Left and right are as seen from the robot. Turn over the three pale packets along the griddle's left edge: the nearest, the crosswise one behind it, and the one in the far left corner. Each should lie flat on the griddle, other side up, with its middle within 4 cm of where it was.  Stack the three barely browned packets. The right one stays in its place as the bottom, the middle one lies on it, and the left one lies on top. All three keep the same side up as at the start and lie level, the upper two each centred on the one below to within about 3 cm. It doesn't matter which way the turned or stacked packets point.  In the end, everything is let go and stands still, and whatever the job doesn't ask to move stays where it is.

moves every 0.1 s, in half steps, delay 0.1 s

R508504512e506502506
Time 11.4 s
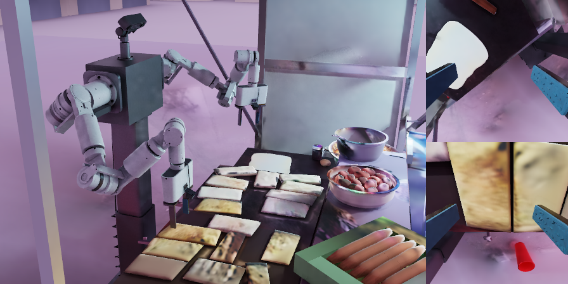C520 R475697594502600500466501406094e423658582 L543677792493600502413495451094e523639835

R531514546502500499500e524504525
R558526592503498497500e543508550
R580530635504496494500e560508574
R591528667501494491500e571502593
R590522689495492487500e574492607
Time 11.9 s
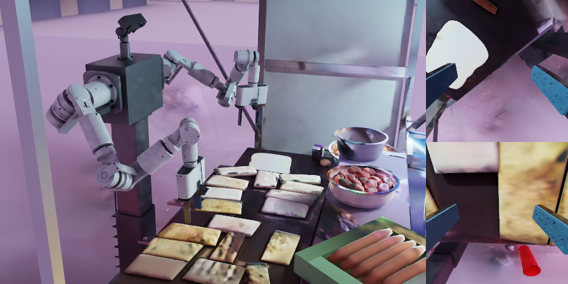C520 R487702615504600501467503406094e432659593 L543677793493600502413495451094e523639835

R585514697494490483500e571484615
R573502695493486479500e562476616
R562492680489486476500e552470609
R549486655489488476500e540468594
R533486618493490481500e525472572
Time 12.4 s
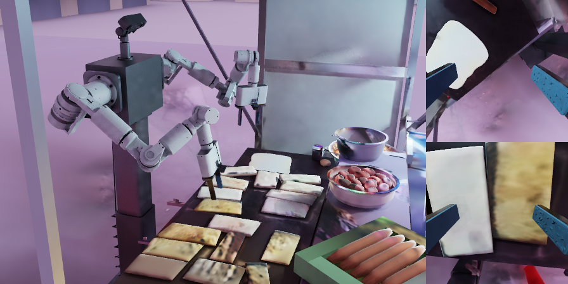C520 R507704663522597495477500403094e447654620 L543677793493600502413495451094e523639835

R518490570498492488500e515484541
R507496527498498494500e505494515
R502500506
hold
hold
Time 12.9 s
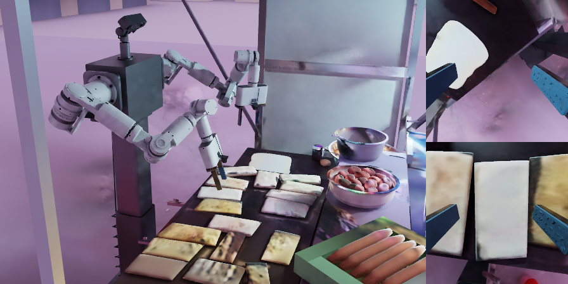C520 R511702676530595493481499402094e451651629 L543677793493600502413495451094e523639835

hold
R495512498500498500500
R491522493500496500500
R490526489501496502500
R493518492
R497518497
R500524500
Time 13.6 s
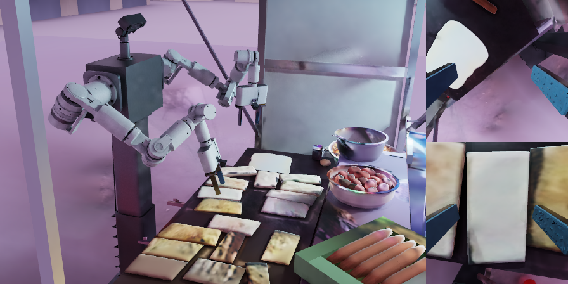C520 R509707674530595494483500401094e449653626 L543677793493600502413495451094e523639835

R500526500
R500520500
R500514500
R500512500
R500508500500500500493
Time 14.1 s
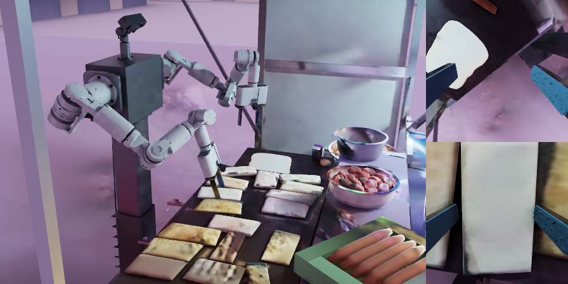C520 R509711674530595495483500401094e447656626 L543677793493600502413495451094e523639835

R500504500500500500493
R500500500500500500487
R500500500500500500487
R500500500500500500487
R500500500500500500487
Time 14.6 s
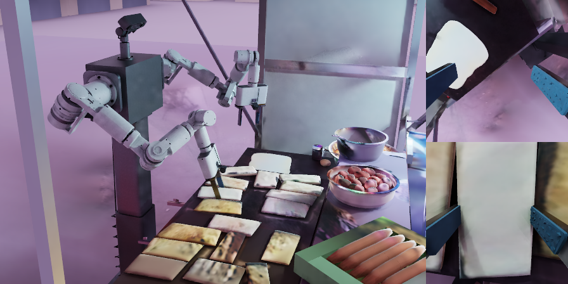C520 R509712674530595494483499401079e447656626 L543677793493600502413495451094e523639835

R500500500500500500487
R500500500500500500493
R500500500500500500493
R500488500500500500493
R500476500
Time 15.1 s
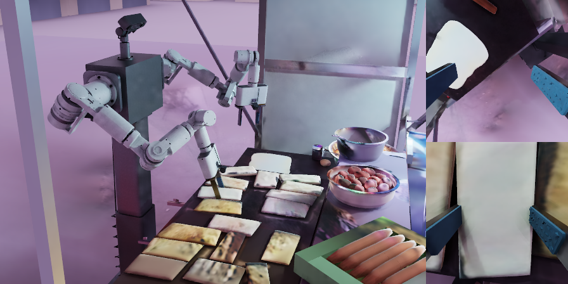C520 R509712674530595494483499401078e447656626 L543677793493600502413495451094e523639835

R498472501
R500472500
R501472502e513480493
R500470500e512478492
R502478499
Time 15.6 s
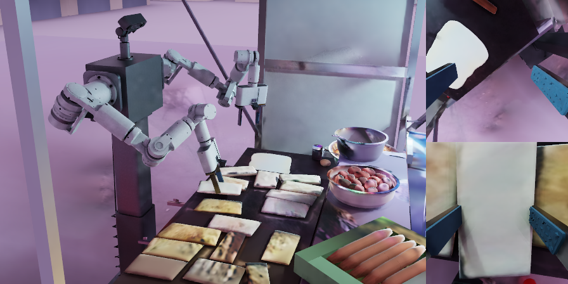C520 R509705674530595494483499401078e449652626 L543677793493600502413495451094e523639835

R500492500
hold
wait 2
R506500487e497504491
R522500450503504501490e491512474
R540502397504508501490e481522452
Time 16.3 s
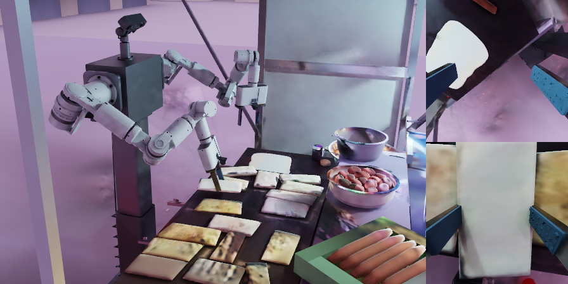C520 R510703672529595495483500401078e450651624 L543677793493600502413495451094e523639835

R547504345504514501490e470526434
R542506309503518501490e465526425
R529506290500518500490e461524425
R514504294497516499490e461520431
R498502327496514499490e467514444
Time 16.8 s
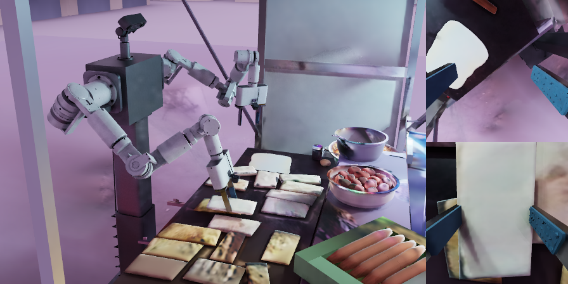C520 R520704628529596493472501404078e442657608 L543677793493600502413495451094e523639835

R495500389496510499490e479506465
R495500457e491502486
R499500492
hold
hold
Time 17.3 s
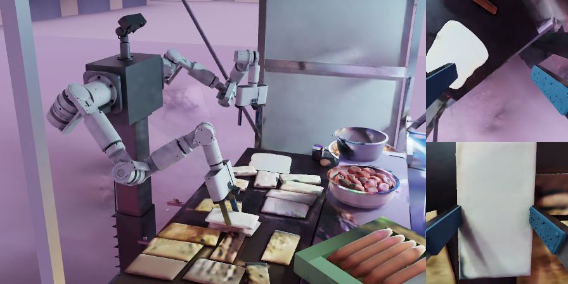C520 R519704608529595489466499406078e438659601 L543677793493600502413495451094e523639835

hold
R500512500
R500522500
R498524501
R500518500
R500510500500500500518
R500502500500500500518
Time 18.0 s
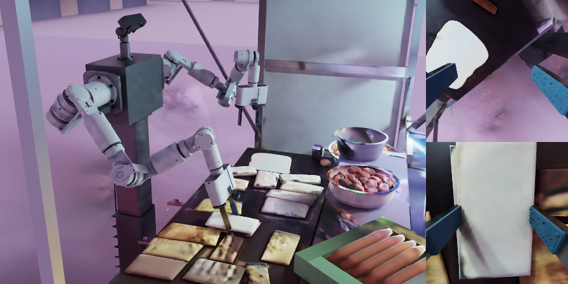C520 R519708608529595489466500406081e437660602 L543677793493600502413495451094e523639835

R500500500500500500510
hold
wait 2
R500488500
R500476500
R500470500
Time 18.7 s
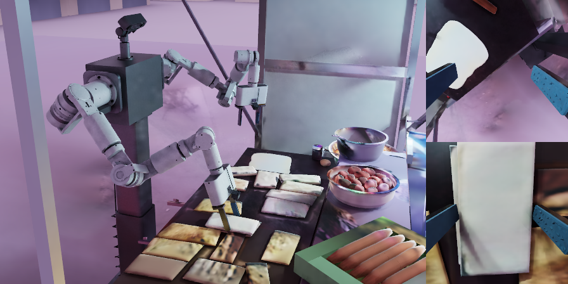C520 R519707608529595489466499406095e437660601 L543677793493600502413495451094e523639835

R500472500
R500472500
R500472500
R500474500
R500486500
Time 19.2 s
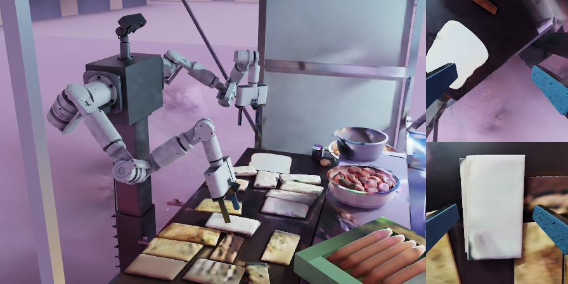C520 R519700608528595489466499406095e439657601 L543677793493600502413495451094e523639835

hold
hold
hold
R504502511e504498505
R510506545503500501500e510496518
R515512590504498501500e521494535
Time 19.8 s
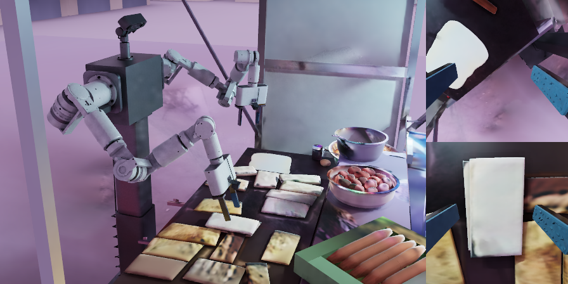C520 R519699610528595489466500406095e441656602 L543677793493600502413495451094e523639835

R518514629504498501500e530490553
R518514659504498501500e534484566
R512510676503496497500e536478576
R504510683e534474583
R494508680498498494500e533466588
